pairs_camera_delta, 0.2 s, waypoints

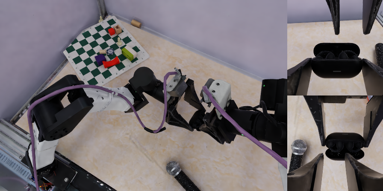R 172 76 512, -58 -7 81, 57 -75 34, 31. L 162 69 568, 81 49 -33, -58 74 -34, 69. Camera 753, 1 -40 -92

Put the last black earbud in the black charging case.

R: position x=-2 y=+0 z=+1 rotation rx=-0.1 ry=-0.7 rz=+0.0 grip=-1 | L: position x=+0 y=+0 z=+0 grip=-41
